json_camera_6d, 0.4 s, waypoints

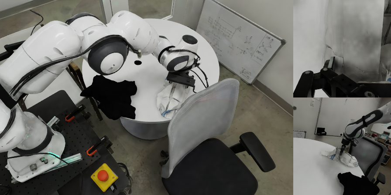R 184 -69 1097, -1 54 84, -94 -28 17, 84. Camera 937, 0 -53 -85
{"arm": {"position": [0.184, -0.069, 1.097], "rotation": [-0.333, 0.794, -0.509, -0.943, -0.284, 0.174], "gripper": 0.084}}

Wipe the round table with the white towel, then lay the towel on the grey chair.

{"arm": {"position": [0.184, -0.070, 1.097], "rotation": [-0.343, 0.792, -0.506, -0.939, -0.291, 0.182], "gripper": 0.084}}
